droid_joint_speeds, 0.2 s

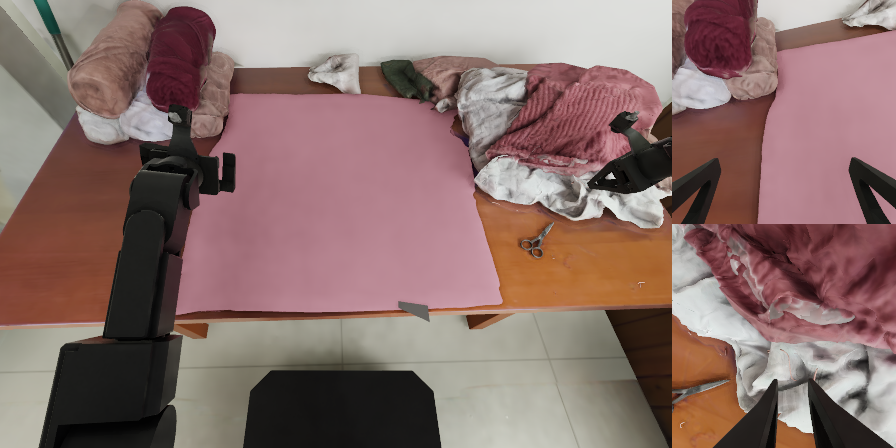R joints -41 49 31 -39 -43 49 49, 606 -519 82, 33 17 -93, 46 -89 0, 23. L joints 8 -11 1 99 1 -2 -47, 611 278 143, 86 10 -51, 0 -98 -18, 99. Torso joints 20. Base. Camera 219 26 567, 51 0 -86, 0 -100 1

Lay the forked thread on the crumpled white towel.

[0.00, 0.10, 0.05, -0.04, 0.16, 0.60, -0.18, 0.76, 0.00, 0.00, 0.00, 0.00, 0.00, 0.00, 0.00, 0.01, 0.000, 0.000, 0.000, 0.00]
